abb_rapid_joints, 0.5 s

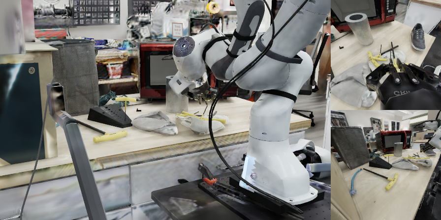R joints 2 -28 14 -173 -78 142 -52, 366 -23 106, 51 -57 -65, -74 -67 1, 22. Camera -737 744 415, 85 -47 -25, -48 -88 0
MoveAbsJ [2.4,-28.2,13.5,-172.7,-77.6,141.7,-51.8], vmax, fine, tool0;
g_MoveTo 21.8;

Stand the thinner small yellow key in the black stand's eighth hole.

MoveAbsJ [1.3,-6.4,22.8,-167.6,-96.7,121.2,-21.4], vmax, fine, tool0;
g_MoveTo 22.2;
